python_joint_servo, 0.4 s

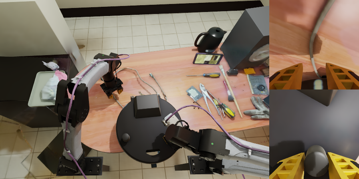R joints 70 59 42 -50 16 31, 122 -111 115, 39 27 -88, 58 -82 1, 33. L joints -20 125 100 -74 9 -52, 352 155 49, -20 -10 -98, 55 -83 -2, 35. Camera -26 36 830, 46 1 -89, -1 -100 -2
right.servo_j([1.218, 1.032, 0.739, -0.864, 0.279, 0.537])
right.gripper.move(0.033)
left.servo_j([-0.345, 2.183, 1.754, -1.293, 0.166, -0.916])
left.gripper.move(0.035)

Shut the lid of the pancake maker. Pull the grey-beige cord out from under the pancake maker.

right.servo_j([1.217, 1.029, 0.730, -0.857, 0.271, 0.537])
right.gripper.move(0.018)
left.servo_j([-0.368, 2.124, 1.722, -1.319, 0.219, -0.981])
